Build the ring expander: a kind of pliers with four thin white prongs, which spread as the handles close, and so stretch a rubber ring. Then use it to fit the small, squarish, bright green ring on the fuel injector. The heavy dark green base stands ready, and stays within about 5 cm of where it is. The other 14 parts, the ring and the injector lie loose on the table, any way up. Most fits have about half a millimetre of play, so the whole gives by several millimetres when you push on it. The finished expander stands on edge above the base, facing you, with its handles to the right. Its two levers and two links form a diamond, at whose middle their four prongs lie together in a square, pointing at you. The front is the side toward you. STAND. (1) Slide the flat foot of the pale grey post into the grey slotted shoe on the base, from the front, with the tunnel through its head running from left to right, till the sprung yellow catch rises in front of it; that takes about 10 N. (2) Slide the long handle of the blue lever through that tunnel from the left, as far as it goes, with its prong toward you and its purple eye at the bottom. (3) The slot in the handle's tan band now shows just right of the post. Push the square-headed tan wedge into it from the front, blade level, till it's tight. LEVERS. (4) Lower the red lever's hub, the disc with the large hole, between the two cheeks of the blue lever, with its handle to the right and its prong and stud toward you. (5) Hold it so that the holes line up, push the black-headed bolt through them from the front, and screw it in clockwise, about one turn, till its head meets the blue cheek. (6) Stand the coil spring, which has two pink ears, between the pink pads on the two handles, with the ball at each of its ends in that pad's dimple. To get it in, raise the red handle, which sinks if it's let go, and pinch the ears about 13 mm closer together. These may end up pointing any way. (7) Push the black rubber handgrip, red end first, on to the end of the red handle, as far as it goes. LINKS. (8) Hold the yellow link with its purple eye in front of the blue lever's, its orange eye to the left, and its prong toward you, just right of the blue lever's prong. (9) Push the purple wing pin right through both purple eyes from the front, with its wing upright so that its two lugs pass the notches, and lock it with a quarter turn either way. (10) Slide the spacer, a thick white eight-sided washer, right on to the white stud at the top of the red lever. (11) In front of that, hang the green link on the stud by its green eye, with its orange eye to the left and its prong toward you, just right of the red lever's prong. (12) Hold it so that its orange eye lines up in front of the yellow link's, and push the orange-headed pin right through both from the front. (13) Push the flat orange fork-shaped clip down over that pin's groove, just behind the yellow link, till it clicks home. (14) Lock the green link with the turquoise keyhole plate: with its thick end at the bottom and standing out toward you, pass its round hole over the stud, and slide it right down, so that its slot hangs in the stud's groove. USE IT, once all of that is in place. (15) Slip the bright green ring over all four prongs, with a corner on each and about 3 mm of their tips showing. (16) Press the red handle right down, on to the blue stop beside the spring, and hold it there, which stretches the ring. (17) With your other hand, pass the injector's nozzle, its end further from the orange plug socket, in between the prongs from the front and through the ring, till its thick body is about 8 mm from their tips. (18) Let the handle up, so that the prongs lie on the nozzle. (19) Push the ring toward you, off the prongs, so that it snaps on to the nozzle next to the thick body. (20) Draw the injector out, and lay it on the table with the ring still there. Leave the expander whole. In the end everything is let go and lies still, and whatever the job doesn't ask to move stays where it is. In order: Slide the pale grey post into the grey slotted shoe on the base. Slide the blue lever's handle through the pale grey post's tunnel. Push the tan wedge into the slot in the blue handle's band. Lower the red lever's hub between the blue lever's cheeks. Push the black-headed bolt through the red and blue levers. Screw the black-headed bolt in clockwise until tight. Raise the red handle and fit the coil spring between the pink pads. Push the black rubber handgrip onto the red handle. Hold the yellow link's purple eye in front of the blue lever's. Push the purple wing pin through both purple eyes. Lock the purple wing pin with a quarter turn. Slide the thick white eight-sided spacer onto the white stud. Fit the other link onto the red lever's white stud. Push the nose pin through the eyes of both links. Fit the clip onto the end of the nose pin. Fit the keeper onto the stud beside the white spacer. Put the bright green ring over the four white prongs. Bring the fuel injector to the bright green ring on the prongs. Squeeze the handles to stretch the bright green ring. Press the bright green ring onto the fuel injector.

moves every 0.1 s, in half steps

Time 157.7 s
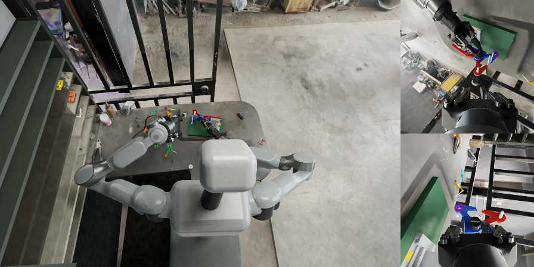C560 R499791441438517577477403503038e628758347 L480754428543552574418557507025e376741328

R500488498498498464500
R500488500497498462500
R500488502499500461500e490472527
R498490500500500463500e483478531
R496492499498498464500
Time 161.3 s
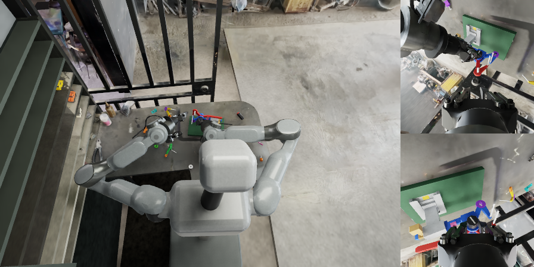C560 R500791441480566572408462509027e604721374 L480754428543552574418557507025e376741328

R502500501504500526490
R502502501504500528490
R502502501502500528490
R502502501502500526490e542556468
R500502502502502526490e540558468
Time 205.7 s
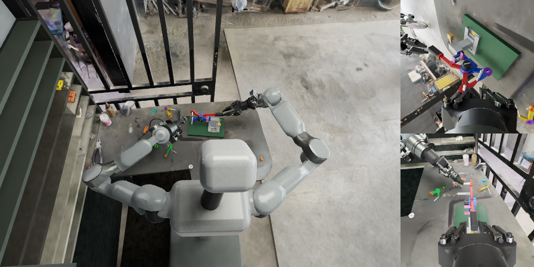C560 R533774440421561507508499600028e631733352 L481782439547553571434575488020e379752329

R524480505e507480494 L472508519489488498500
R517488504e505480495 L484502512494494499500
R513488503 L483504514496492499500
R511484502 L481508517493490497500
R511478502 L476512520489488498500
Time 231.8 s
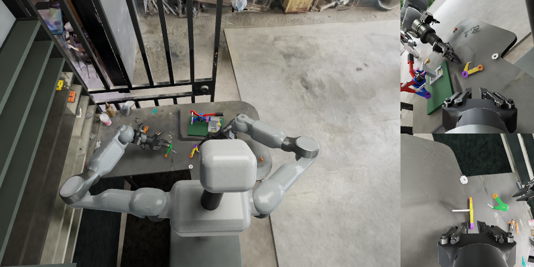C560 R499809402425565486434429523024e626737357 L456798396576564509463555425020e369732307

hold
hold
R485514497
R472526494
R465532490
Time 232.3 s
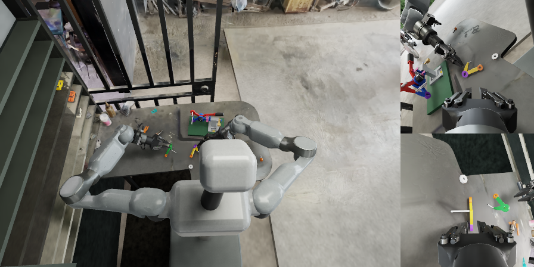C560 R496811402425565486434428523024e624738358 L456798396576564509463555425020e369732307

R465532490
R473524492
R482518494
R492510500
R498506500
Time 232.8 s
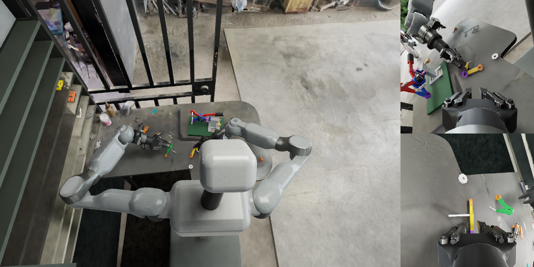C560 R490816400425564485434428523024e621741361 L456798396576564509463555425020e369732307

R500504502500500500476
R502502501500500500476
R502502500500500500487
R500502500500500500494
R500500500500500500494
R500500500500500500494
R500476500
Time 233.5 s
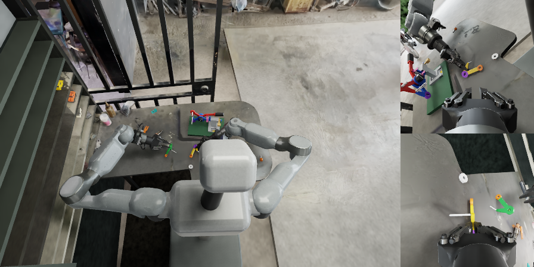C560 R490816400425565485434429523007e621741361 L456798396576564509463555425020e369732307

R500452500
R499454502
R499470504
R502488501
R500494502
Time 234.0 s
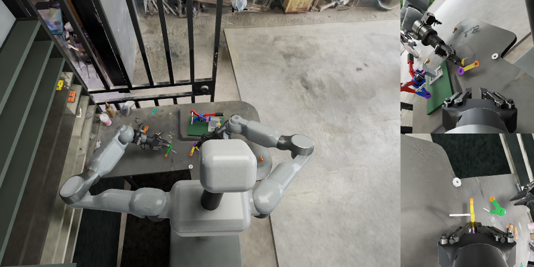C560 R490810400425565485434429523007e622738361 L456798396576564509463555425020e369732307

hold
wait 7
R498498499491508498494
R495496497481516498494
R494496493475520498494
R496498493472524496494
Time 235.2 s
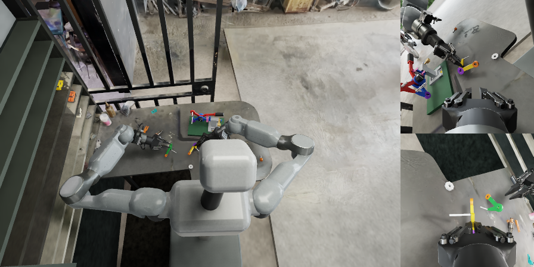C560 R489808400424564486436433538007e622738361 L456798396576564509463555425020e369732307

R496496493472524496494
R496496493470524497494
R495496495470524497494
R494498493471524499494
R494496493471524499494
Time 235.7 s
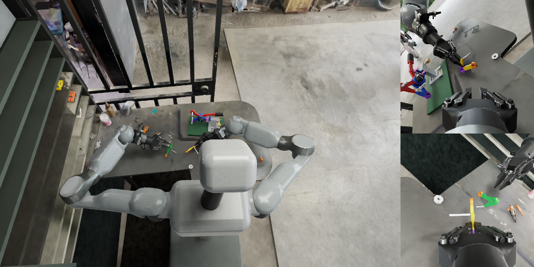C560 R488807399422561487449451571007e622737361 L456798396576564509463555425020e369732307

R496498493470524497494
R494496493470522497494
R494496491471522499494
R492498492471524499494
R492498492470524497494
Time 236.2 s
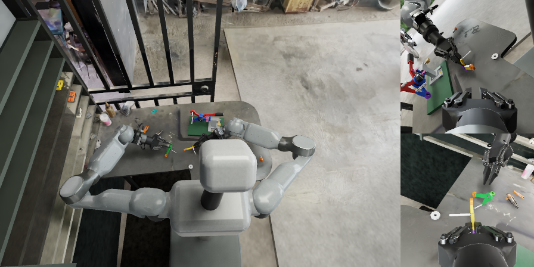C560 R486806397421560487467476591007e623738360 L456798396576564509463555425020e369732307

R494496491470522497494
R492496492471522499494
R492500492469524499494
R492502492469522499494
R492502492471522499494
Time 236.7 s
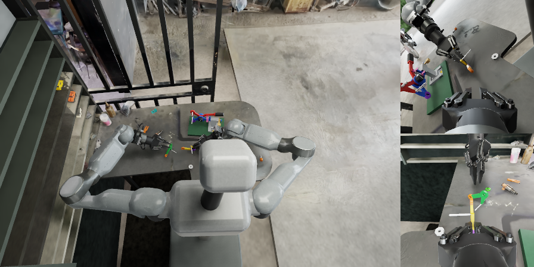C560 R484805395419558488487504599007e623740359 L456798396576564509463555425020e369732307

R492504494470522497494
R492504492469522497494
R492506494469522499494
R492508492469522499494
R494510491469522497494
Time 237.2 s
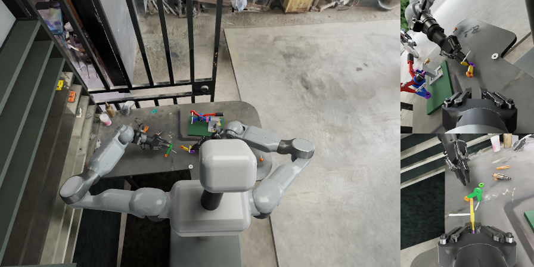C560 R483806394418556488507530595007e623743359 L456798396576564509463555425020e369732307

R494510493469522499494e499494502
R495510495469522499494e497486507
R499514496469520497494
R497512497469520497494
R496514499469522497494
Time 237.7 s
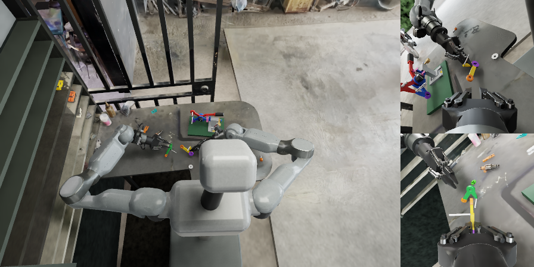C560 R482808393417554489527558577007e623743359 L456798396576564509463555425020e369732307

R496512499469522497494e494480510
R498514499469520499494e493472514
R500516502470520497494
R501514504469522497494
R498514500469520497494
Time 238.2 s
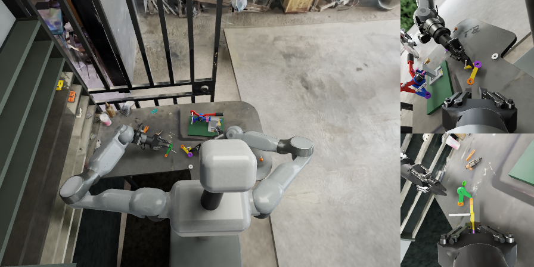C560 R481810392415552489540576552007e623740360 L456798396576564509463555425020e369732307

R500516500470518497494e491480512
R500514500471518499494e491472514
R501510504483510498494
R501508504493504497494
R500504502
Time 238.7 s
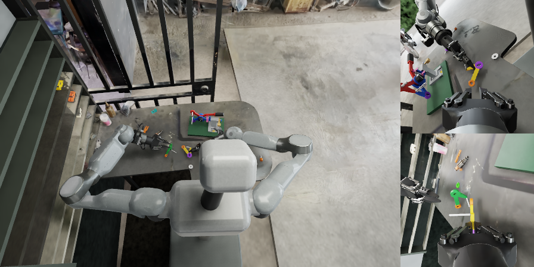C560 R481812392414550489545584531007e621737362 L456798396576564509463555425020e369732307

R500504500e497490505
R500504500e497490505
hold
hold
hold
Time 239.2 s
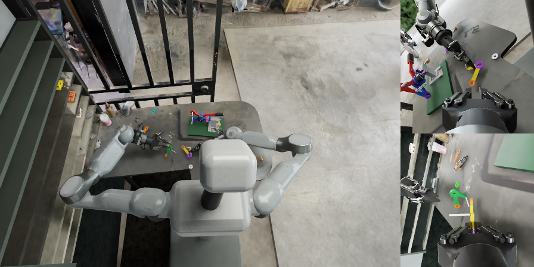C560 R481812392415551489546584530007e621736362 L456798396576564509463555425020e369732307

hold
hold
hold
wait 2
R500510500
R502520500
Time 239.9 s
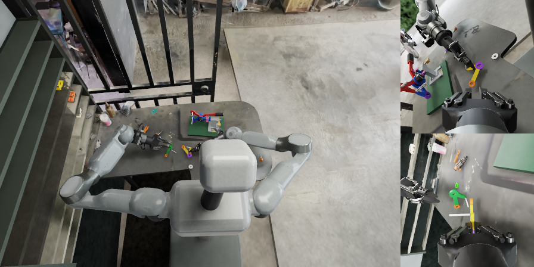C560 R481813393414551489546583531007e621736362 L456798396576564509463555425020e369732307

R501526498
R501526498e488490511
R500516498e489482513
R501510498
hold
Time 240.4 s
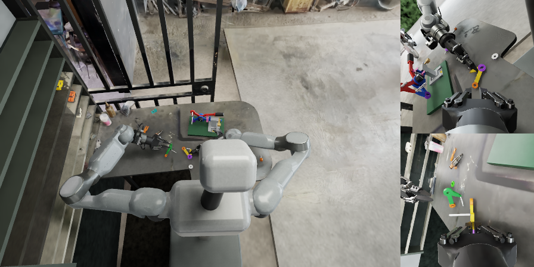C560 R481817392415551489546583530007e619735364 L456798396576564509463555425020e369732307

hold
R500502500500500500514
R500502500500500500514
R502502500500500500511
hold
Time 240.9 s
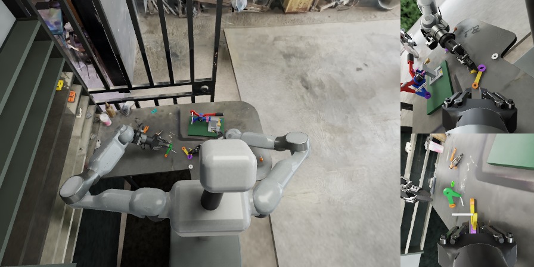C560 R481817392415551489546584531019e619735364 L456798396576564509463555425020e369732307

hold
hold
hold
R517490502
R534480504
R545472508e525462482
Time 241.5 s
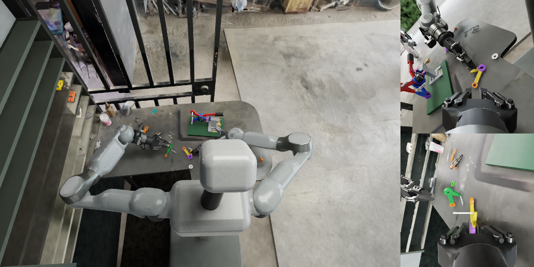C560 R485815393414551489546584530019e621734362 L456798396576564509463555425020e369732307

R547470508e522456480
R532480507
R517488504
R506494499
R501496498e497486503
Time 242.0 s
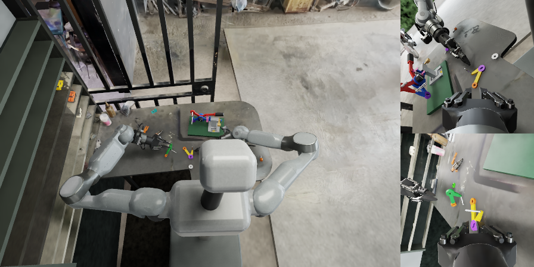C560 R491812394414551490546583530019e624728360 L456798396576564509463555425020e369732307

Re495488505
hold
R497498497
R497498497
hold
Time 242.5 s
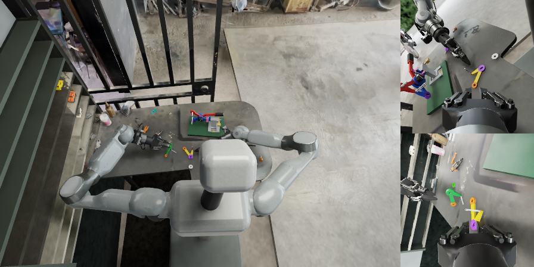C560 R491812394415551489546583530019e624727360 L456798396576564509463555425020e369732306

hold
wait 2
L500480500
L500460500
L501456504
L501468504
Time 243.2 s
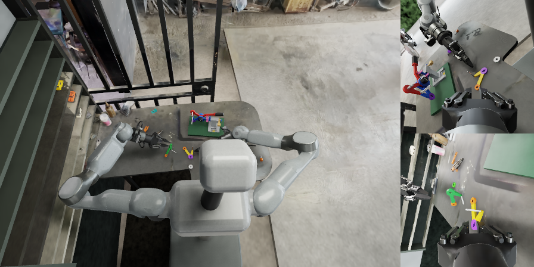C560 R491812394415551489546583530019e624727360 L456792396576564509463555425020e369732306

L500484502
L500492502
hold
hold
R506498499e498488500
R518490498500498500500e496462501
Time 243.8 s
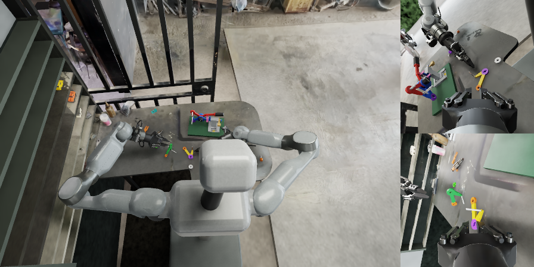C560 R491811393414550489545584530019e624724360 L456790396576564509463555425020e369732306

R535480502e494434499
R548472511e492416494
R553472516e493418489
R541480515e495442489
R521492510e499474494
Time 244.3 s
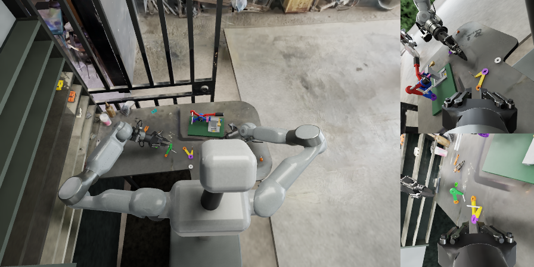C560 R501805394414550488545584531019e622709359 L456790396576564509463555425020e369732306

R507498504
hold
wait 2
L506506501498502500500e500502510
L519520504493506504500e505504540
L539538509485514508500e514506579
